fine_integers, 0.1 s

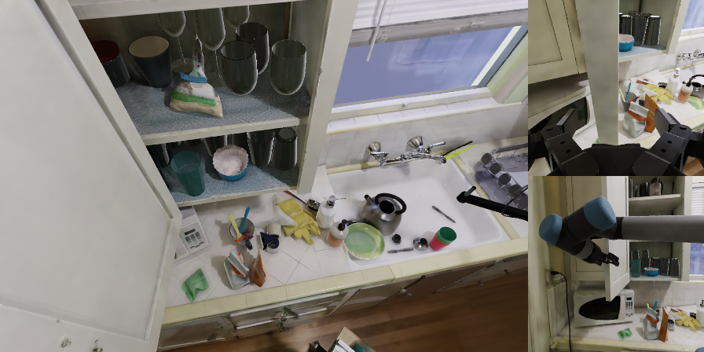R 361 155 512, 41 -81 -41, -89 -45 1, 85. Camera 146 -5 1152, 36 -44 -82, -77 -64 0
36139,15526,51236,19140,-11697,12349,8490

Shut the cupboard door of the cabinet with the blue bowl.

34685,12920,51598,18936,-11902,12219,8500
